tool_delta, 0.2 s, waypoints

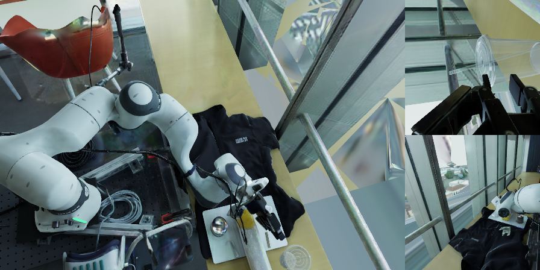R 273 1006 114, 59 22 -78, -14 97 18, 26. Camera 1133, 0 89 46, 100 0 0

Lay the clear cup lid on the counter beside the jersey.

R500501500499500500501
